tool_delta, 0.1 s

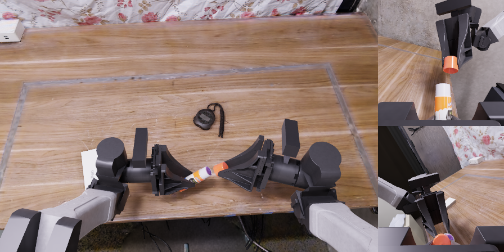R 79 610 220, -96 2 27, 25 44 86, 24. L 1 674 220, 100 4 3, 4 -26 -97, 24. Camera 760, 0 88 48, 100 0 0

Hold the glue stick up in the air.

R501499502500501498489 L505508501496501505476
